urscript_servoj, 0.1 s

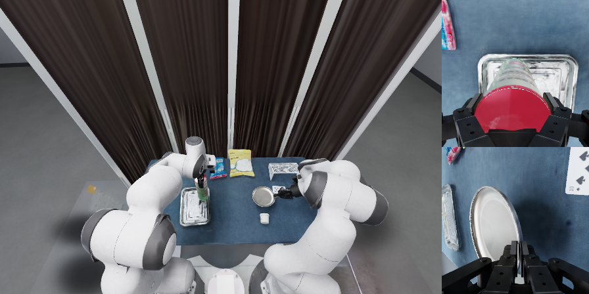R joints -33 21 7 -134 50 119 -107, 434 -299 79, 4 76 -65, -3 -65 -76, 3. L joints -3 -9 -10 -139 -2 130 26, 454 143 229, 0 0 -100, -99 -12 0, 64. Camera -105 2 1150, 66 3 -75, 1 -100 -3
servoj([-0.5809, 0.3662, 0.1212, -2.3333, 0.8727, 2.0702, -1.8701]) # right
rq_move(245) # right
servoj([-0.0506, -0.1577, -0.1820, -2.4326, -0.0321, 2.2737, 0.4590]) # left
rq_move(64) # left

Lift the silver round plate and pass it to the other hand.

servoj([-0.5801, 0.3612, 0.1147, -2.3294, 0.8695, 2.0461, -1.8624]) # right
rq_move(255) # right
rq_move(184) # left
